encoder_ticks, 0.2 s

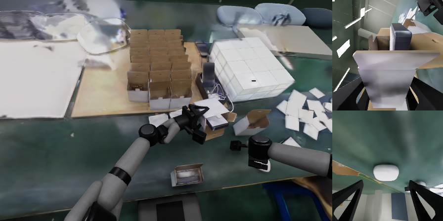R joints -57 48 -88 -94 -2 76 -55, 326 -356 56, -24 -46 -85, 88 -47 0, 88. L joints -27 21 -44 -78 -39 -40 -2, 495 -96 197, 30 -95 -4, -36 -8 -93, 51. Camera 246 141 694, 48 -14 -87, -11 -99 10
1402,2599,1049,975,2030,2915,1427,88,1744,2287,1552,1162,1603,1592,2030,51

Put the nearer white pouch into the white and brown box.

1456,2611,1066,1003,2020,2877,1465,90,1741,2284,1556,1169,1608,1583,2028,48
